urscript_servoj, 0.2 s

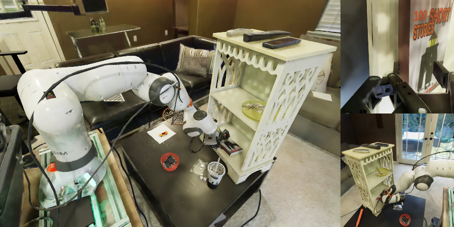R joints 12 89 -7 -67 53 192 55, 746 -25 123, 55 -14 -82, 82 -6 57, 50. Camera 83 -487 912, 41 70 -59, 86 -52 -2
servoj([0.2042, 1.5555, -0.1281, -1.1614, 0.9211, 3.3493, 0.9660])
rq_move(102)

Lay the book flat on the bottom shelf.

servoj([0.1871, 1.5429, -0.1005, -1.1801, 0.9123, 3.3672, 0.9482])
rq_move(105)
